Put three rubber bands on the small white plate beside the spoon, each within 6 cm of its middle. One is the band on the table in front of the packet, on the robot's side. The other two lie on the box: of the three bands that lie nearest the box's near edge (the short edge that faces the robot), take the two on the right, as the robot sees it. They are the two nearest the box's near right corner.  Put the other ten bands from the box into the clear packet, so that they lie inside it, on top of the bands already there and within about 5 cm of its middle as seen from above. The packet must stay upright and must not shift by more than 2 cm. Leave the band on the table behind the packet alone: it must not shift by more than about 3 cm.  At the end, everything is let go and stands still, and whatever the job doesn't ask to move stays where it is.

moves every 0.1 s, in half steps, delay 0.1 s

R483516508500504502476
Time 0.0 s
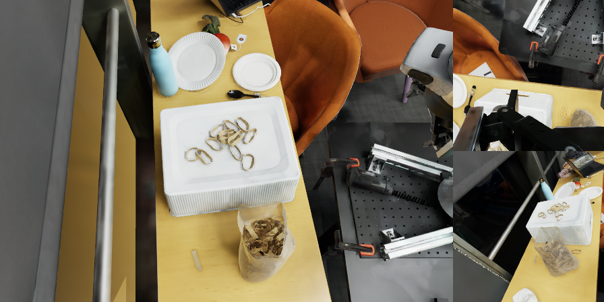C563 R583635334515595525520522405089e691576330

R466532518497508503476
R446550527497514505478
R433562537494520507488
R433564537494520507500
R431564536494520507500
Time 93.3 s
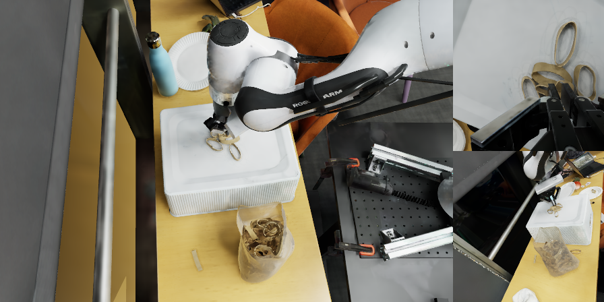C563 R498704368500600500420500440012e607595340

hold
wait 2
R504498499
R504498499
R505498497
R505498497
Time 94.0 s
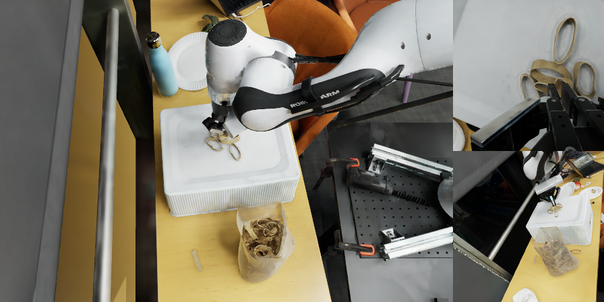C563 R497705369500600500420500440012e606596340

R503498497
hold
hold
hold
R500500498500500500540
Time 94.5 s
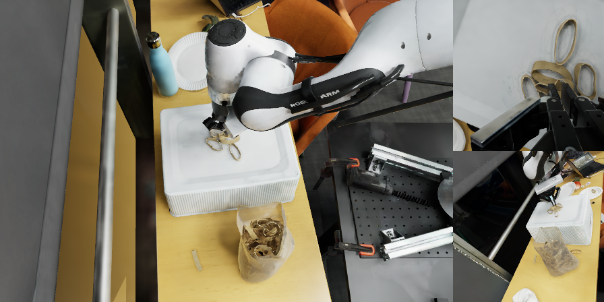C563 R497705369501600500420500440012e606596340

R500502500500500500540
R500504500500500500540
R500506500500500500539
R500516500500500500530
R500524500500500500521
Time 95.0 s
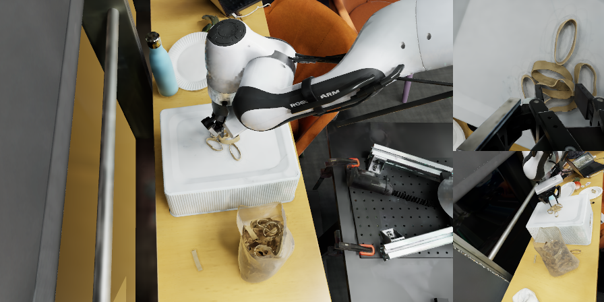C563 R497705369501600500420500440045e606596340

R500528500500500500512
R498530500
R496530501
R494528500
R491528502
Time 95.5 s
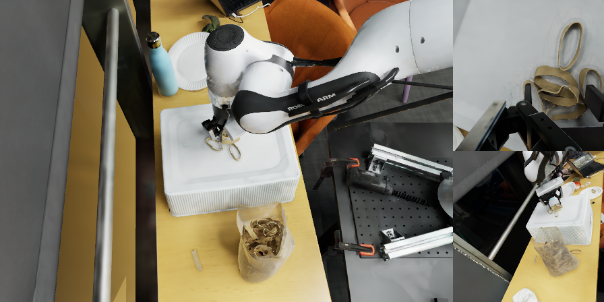C563 R498708368503600499420502440062e605597341

R491522502
R489516501500500506500
R489512501500498506500
R491508502500498506500
R491508502500498506500
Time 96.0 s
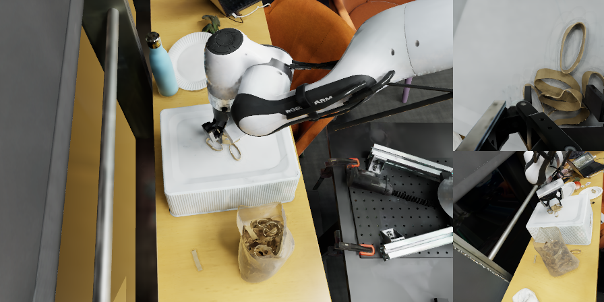C563 R498710368503600499420502440062e604598341

R491508502500498506500
R496508501
R500508500
R502504500
hold
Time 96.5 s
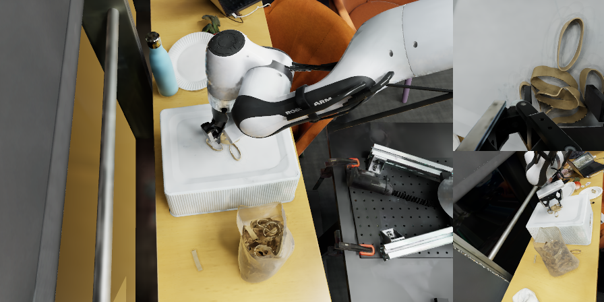C563 R497711369500600499420500440062e604598341

hold
hold
hold
hold
hold
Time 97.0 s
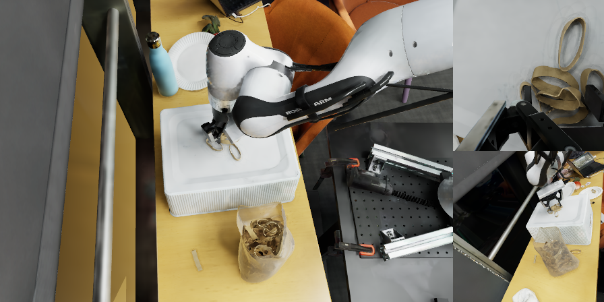C563 R497712369500600499420500440062e604598341

hold
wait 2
R502498499500500500460
R502496499500500500460
R502496499500500500460
R502496499500500500460
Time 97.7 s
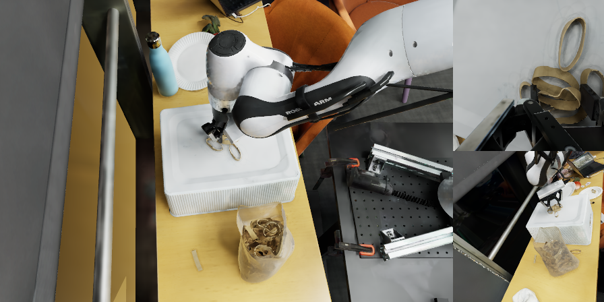C563 R497712369500600499420500440051e604598341

R503474497500500500460
R503452495500500500460
R510436478
R520426462499498498490
R530436438499494498490
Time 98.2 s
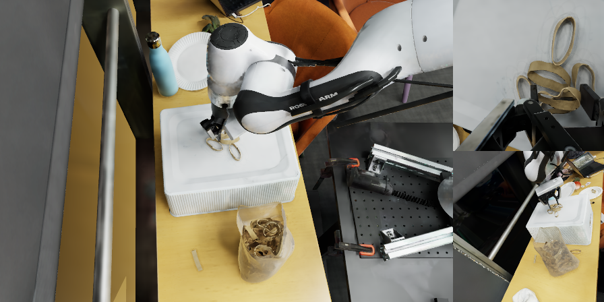C563 R496705368498600499421498439050e606596340

R539450421499492498490
R539470429499494496490
R541476428499494496490
R541478428501496496490
R536480439
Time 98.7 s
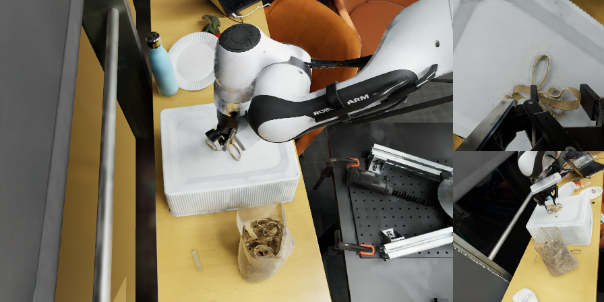C563 R500697354497600496425495434051e613589337

R535478435500498498490
R534474430502498500490
R529478441
R529476435502498500490
R530474431501498502490
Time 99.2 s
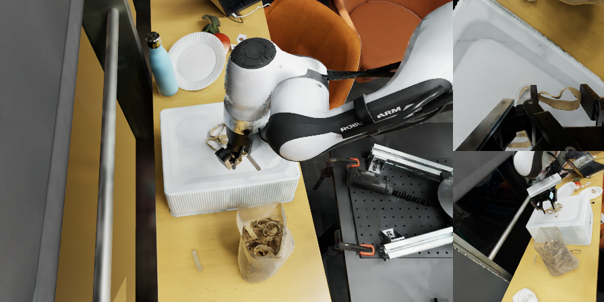C563 R505693340497600494428494430051e619585334

R525480442
R524478438503500503490
R526478432503498503490
R521480443
R522482438503498503490
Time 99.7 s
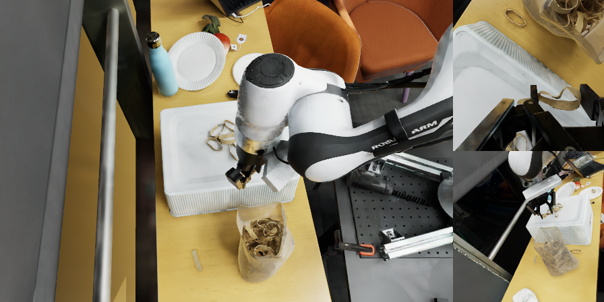C563 R510688326497600492432492427051e625581331

R523484434503498503490
R521488443
R522492438503500505490
R522494431501498504490
R519498443
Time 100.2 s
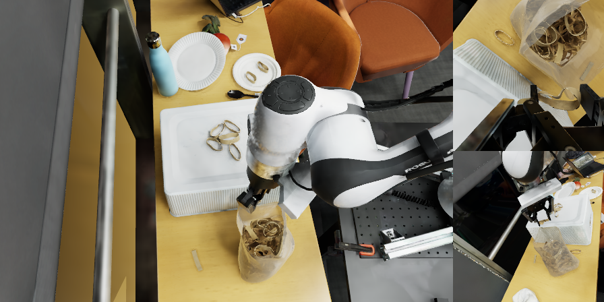C563 R515686313496599491436490423051e630579329

R517510442501500502490
R513520441501500504490
R504548452
R499568463
R493560480502506500490
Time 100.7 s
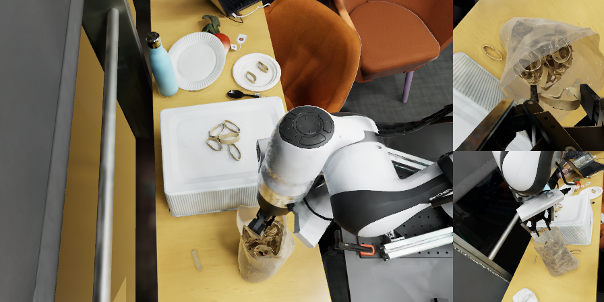C563 R519689301494599490440488421051e631578327

R484564492502506500490
R476562496502508500490
R476558496502508500490
R477554494502506500490
R479540495502506500490
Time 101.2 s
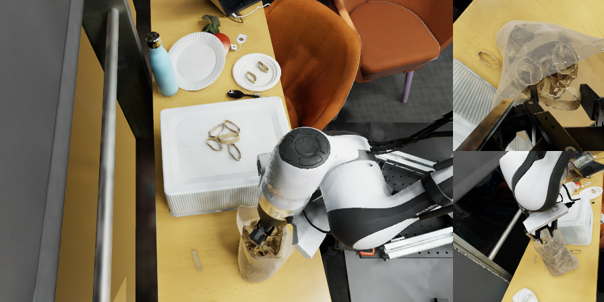C563 R519699300494599490440488421051e628580326

R479534495502506500490
R481530495502506500490
R481528493502506500490
R481528493
R481530493
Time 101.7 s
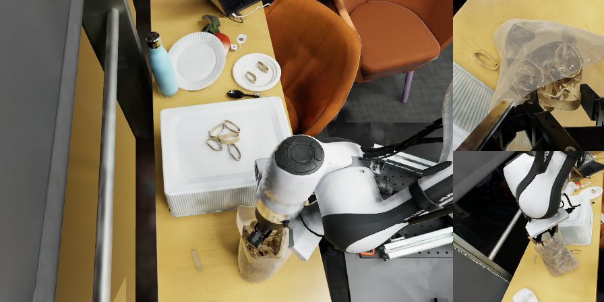C563 R518704299494599490440488421051e625582326

R481530493
R481526495502506500490
R483520496
R483516496
R483512496
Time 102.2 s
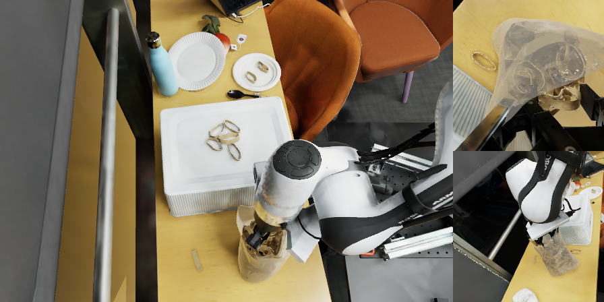C563 R518707299494599490440489421051e623583325

R483510496
R483510496
R484510496
R484506498
R487504501
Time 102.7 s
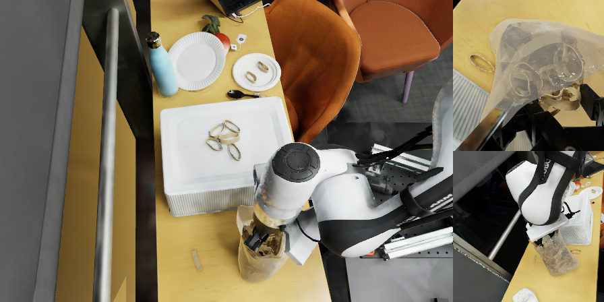C563 R517708298494599490438488422051e622583325

R491500504
R494498507
R499498506
R503498505
R506498501
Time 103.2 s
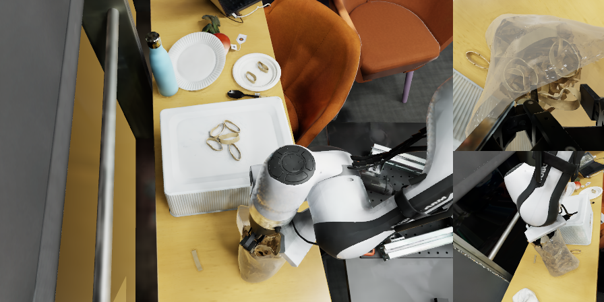C563 R515709298493599491438488422051e621584324

R506498500
R506498500
R506498501
R506498501
R506498501
R506498501
R506498501
R504498501500500498514
R504498501500500498506
R505472503500500500506
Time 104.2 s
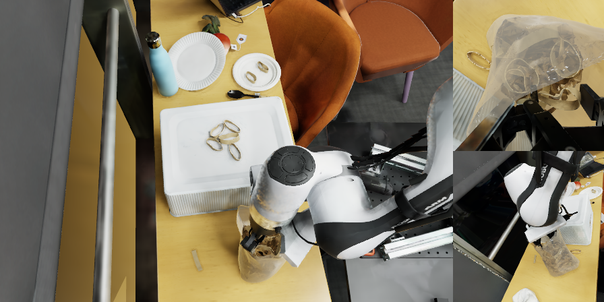C563 R516709298494599491438489422053e621584324

R507448504
R511412507
R515386508
R512386518
R510396527
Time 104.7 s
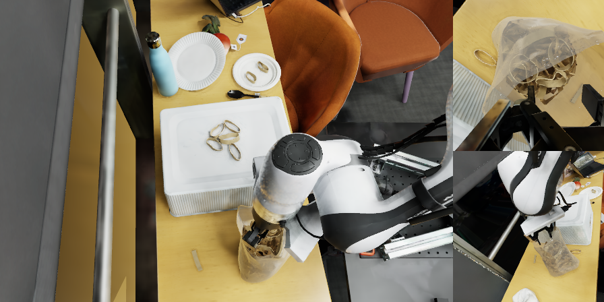C563 R517698299494599491438489422056e626581326

R499428553500508498500
R488454573501514496500
R486480563501512496500
R479498567503512497500
R474508568503512497500
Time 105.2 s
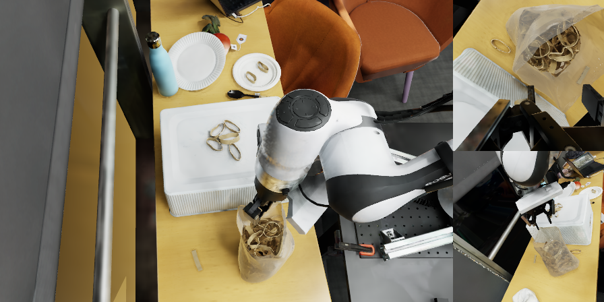C563 R517685310495600492433491426056e632578328

R469512573503514497500
R463522581501516496500
R460532585501518496500
R460538583501518496500
R459542578501518496500
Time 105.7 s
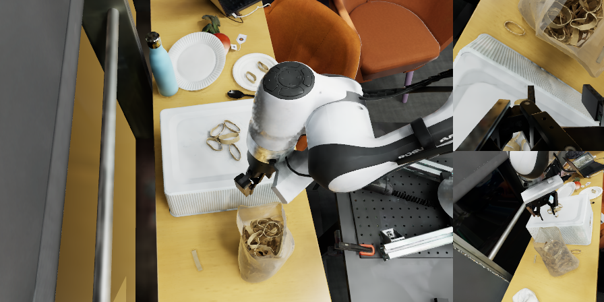C563 R514687325496600495426493433056e629579331

R457544578501516496500
R456544575503516497500
R456546577503516497500
R455546579503516497500
R458544574500516498500
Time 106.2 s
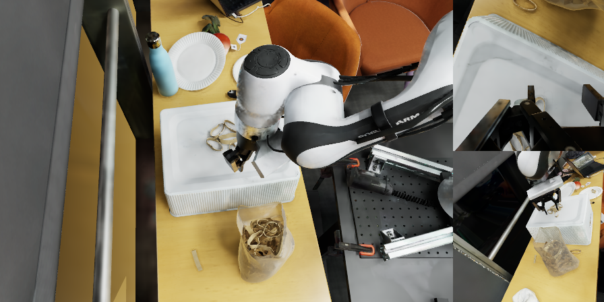C563 R510694341498600497418497442056e622583333

R460542566500514498500
R463538555500512498500
R465534541500510498500
R469530531500510500500
R475524518498506500500
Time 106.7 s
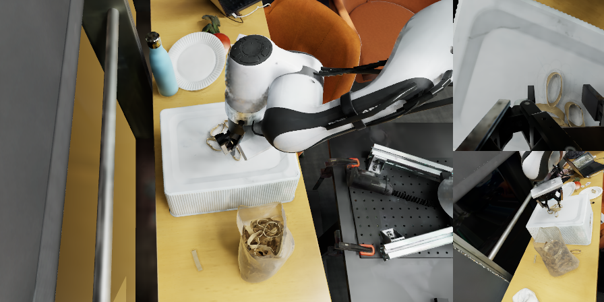C563 R506700353499600499414499450056e616587336

R479524511498506500500
R480526507
R482528506
R483530504498504500500
R482530506
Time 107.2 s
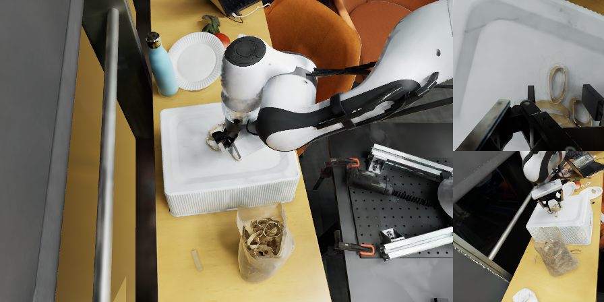C563 R505703356501600500412500452056e613589336

R480530505498506501500
R481526503
R481520503
R479514501
R479512501
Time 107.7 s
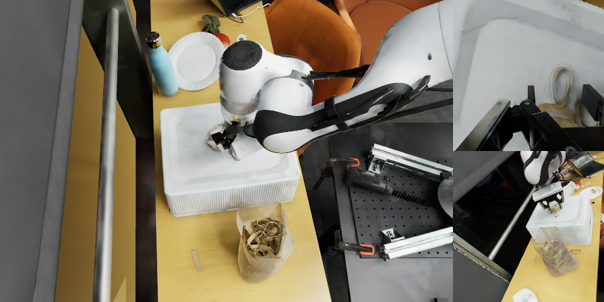C563 R505705357502600500411502454056e612590336

R480512499
R480512499
R482512497
R486510497
R491506496
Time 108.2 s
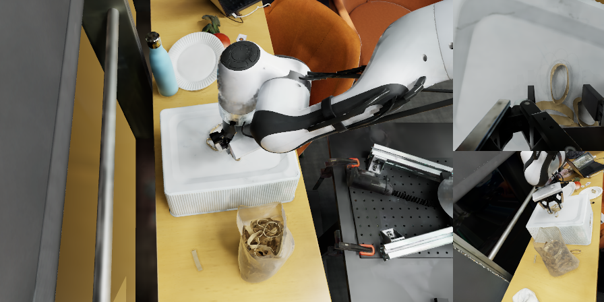C563 R504706357501600500411501455056e611591336

R495502495
R497498495
R501496496
R502496499
R502498499
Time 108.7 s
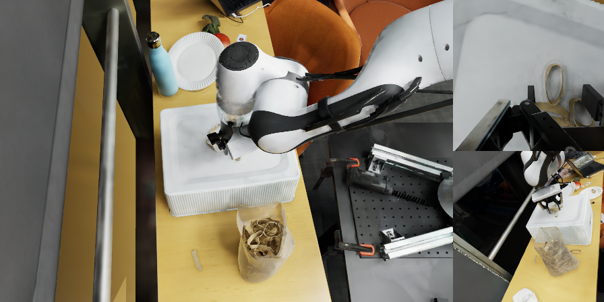C563 R502707357500600499410500456056e610592337

R504498499
R504498499
R504498499
R504498499
R504498499
R504498499
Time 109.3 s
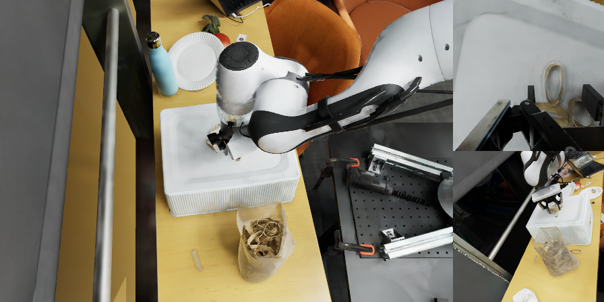C563 R502707357500600499411499455056e610592337

R504498501
R502500500500500500482
R502502500500500500482
R502512499500500500484
R502520499500500500494
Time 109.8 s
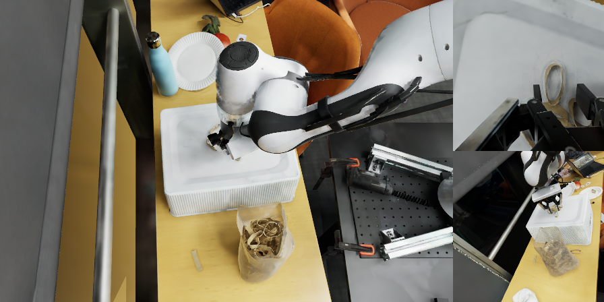C563 R502707357500600499411499455041e610592337

R502528499
R500532500
R500532500
R498532501
R498532501
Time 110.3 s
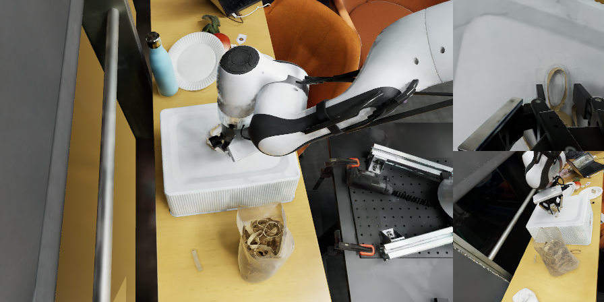C563 R503710357500600499411500455038e609593337

R498528501
R498522501
R498516501
R498512500
R498510500
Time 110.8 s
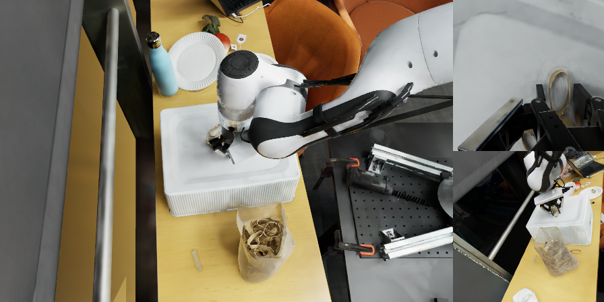C563 R503713357500600499411500455038e608594337

R498508500
R498506500
R498504500
hold
hold
